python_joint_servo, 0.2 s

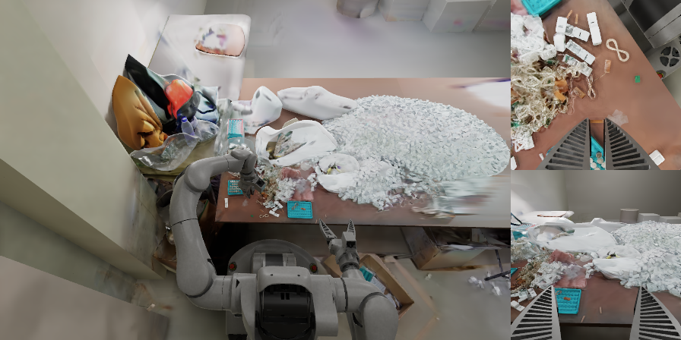R joints -144 5 8 -167 4 -25 7, 349 -260 198, 92 0 -39, 0 -100 -1, 119. L joints -36 20 138 -76 -31 3 -53, 563 127 54, 2 -1 -100, -80 60 -3, 19. Camera -131 50 1296, 57 3 -82, 2 -100 -3
right.servo_j([-2.519, 0.084, 0.142, -2.911, 0.071, -0.435, 0.122])
right.gripper.move(0.119)
left.servo_j([-0.621, 0.349, 2.413, -1.333, -0.549, 0.060, -0.923])
left.gripper.move(0.019)

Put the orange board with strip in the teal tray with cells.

left.servo_j([-0.631, 0.375, 2.396, -1.313, -0.622, 0.176, -0.913])
left.gripper.move(0.017)
